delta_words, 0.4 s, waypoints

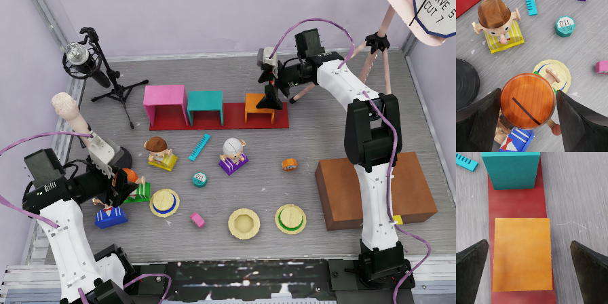R 63 845 672, -87 47 11, 8 -9 99, 86. L -277 785 372, 56 51 65, 75 0 -66, 56. Camera 957, -3 87 49, 100 4 0

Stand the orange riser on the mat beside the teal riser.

R down 30 near 4 tipnear 4 tipright 1 open 1 L right 0 tipaway 0 close 40
